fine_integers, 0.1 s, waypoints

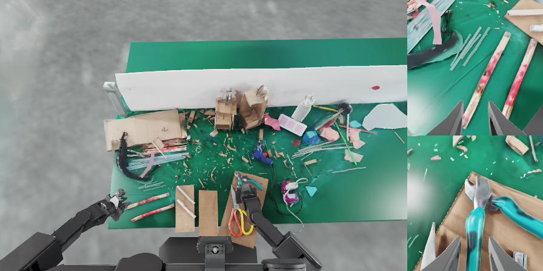R 388 -166 26, 65 12 -75, 18 -98 0, 29. L 300 369 125, 46 -46 -76, -71 -71 0, 25. Camera 60 31 1271, 45 -1 -90, -1 -100 0
38772,-16563,2586,-28639,-2548,-10907,2867,30005,36939,12507,25199,-10428,9254,2513

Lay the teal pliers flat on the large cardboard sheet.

38772,-16563,6586,-28630,-2610,-10813,2951,30090,36939,12521,25188,-10435,9231,2620
